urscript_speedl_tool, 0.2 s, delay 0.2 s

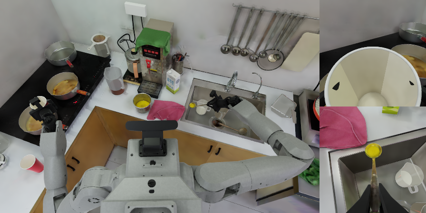R 329 1128 763, -60 68 42, 58 0 82, 10. L -701 926 628, -65 24 72, 74 -1 67, 81. Camera 1492, -1 83 55, 100 1 0

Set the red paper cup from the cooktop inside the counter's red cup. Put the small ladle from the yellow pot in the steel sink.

speedl(in_tool([-0.129, 0.057, 0.046, 0.01, -0.02, 0.01]), a=5) # right
rq_move(247) # right
speedl(in_tool([-0.028, -0.122, -0.065, 0.13, 0.00, -0.03]), a=5) # left
rq_move(46) # left
